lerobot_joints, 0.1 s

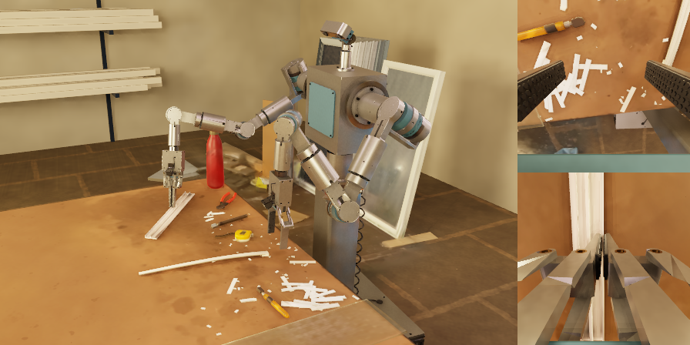R joints 153 -94 -71 -43 -6 99 -65, 616 -246 27, 12 20 -97, 85 -53 0, 2. L joints -123 -79 109 -117 -33 140 -37, 421 393 134, 4 -3 -100, -1 -100 3, 92. Camera 947 1676 859, -32 -88 -34, -94 34 0
{"right_j1.pos": 153.3, "right_j2.pos": -93.9, "right_j3.pos": -70.9, "right_j4.pos": -43.2, "right_j5.pos": -6.3, "right_j6.pos": 99.2, "right_j7.pos": -65.5, "right_grip.pos": 2, "left_j1.pos": -123.4, "left_j2.pos": -79.4, "left_j3.pos": 109.2, "left_j4.pos": -117.3, "left_j5.pos": -32.7, "left_j6.pos": 140.0, "left_j7.pos": -37.2, "left_grip.pos": 99}

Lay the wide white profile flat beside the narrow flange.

{"right_j1.pos": 153.8, "right_j2.pos": -94.1, "right_j3.pos": -71.1, "right_j4.pos": -45.0, "right_j5.pos": -6.4, "right_j6.pos": 101.0, "right_j7.pos": -65.2, "right_grip.pos": 0, "left_j1.pos": -123.4, "left_j2.pos": -79.4, "left_j3.pos": 109.2, "left_j4.pos": -117.3, "left_j5.pos": -32.7, "left_j6.pos": 140.0, "left_j7.pos": -37.2, "left_grip.pos": 99}
